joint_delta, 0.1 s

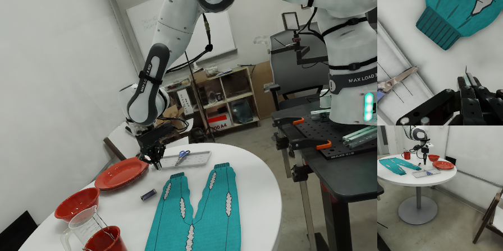R joints -2 54 -6 -88 7 142 36, 692 -85 53, 0 0 -100, 72 69 0, 1. Camera 346 679 439, 21 -93 -30, -95 -11 -30

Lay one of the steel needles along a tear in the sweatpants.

R562444472419537517661499
